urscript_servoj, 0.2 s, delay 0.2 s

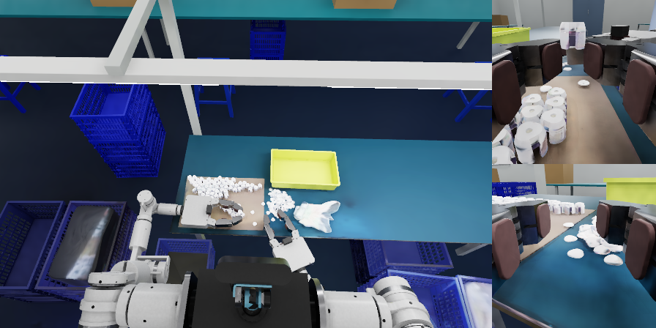R joints 62 -93 52 101 41 15 121, 466 -89 42, 91 41 -5, 41 -91 -4, 62. L joints -105 -87 88 -72 -92 95 93, 451 61 71, -3 -100 -1, -100 3 -3, 25. Camera -89 2 1332, 55 3 -83, 4 -100 -1
servoj([1.0755, -1.6238, 0.9080, 1.7573, 0.7175, 0.2567, 2.1134]) # right
rq_move(98) # right
servoj([-1.8313, -1.5133, 1.5346, -1.2563, -1.6069, 1.6604, 1.6266]) # left
rq_move(191) # left

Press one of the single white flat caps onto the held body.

servoj([1.0266, -1.7433, 0.9997, 1.8147, 0.6916, 0.0822, 2.0441]) # right
rq_move(215) # right
servoj([-1.8299, -1.5165, 1.5365, -1.2545, -1.6073, 1.6618, 1.6317]) # left
rq_move(192) # left
